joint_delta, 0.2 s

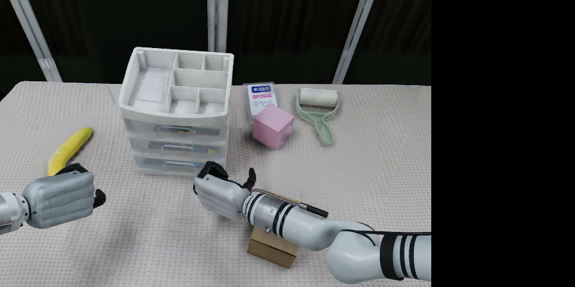R joints 36 -103 27 -79 -110 21 -104, 433 -14 75, 79 -16 -59, 2 97 -24, 99, tips -23 70 139, -32 155 142, -33 83 87, -45 85 69, -60 80 59. L joints -25 -53 -8 -108 110 39 73, 340 283 130, 61 39 -69, 25 -92 -30, 101, tips -9 69 141, 5 158 147, 14 81 85, 30 86 76, 47 84 69. Camera -1 -1 714, 63 1 -78, 4 -100 1

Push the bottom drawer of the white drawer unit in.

R486639427410445567590505t500500500i500500500 L500500500500500500500504t500500500i500500500
